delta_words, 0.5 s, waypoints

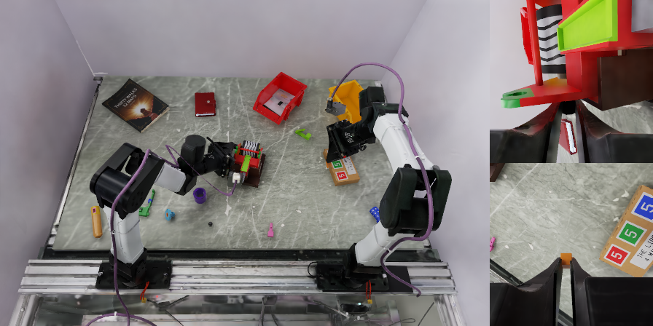R 284 816 522, -46 86 23, 80 29 53, 11. L -16 886 594, 78 34 52, -16 92 -36, 16. Camera 953, 3 85 52, 100 -3 0

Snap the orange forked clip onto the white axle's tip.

R left 87 up 24 away 32 tipaway 20 ccw 16 tipleft 15 close 11 L right 0 tipaway 0 close 16
